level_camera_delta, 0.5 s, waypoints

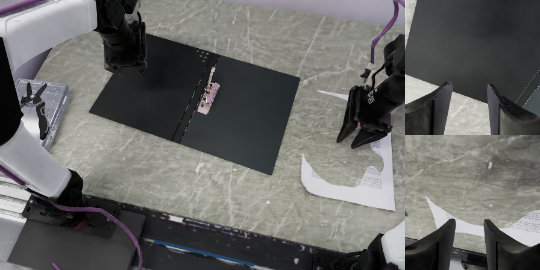R 337 657 340, -23 97 1, 93 22 -28, 34. L -166 595 488, -1 92 39, 100 -1 4, 40. Camera 712, 0 88 47, 100 0 0

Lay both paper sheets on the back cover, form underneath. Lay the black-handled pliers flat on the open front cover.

R583493502501495484506 L422496472498487501502
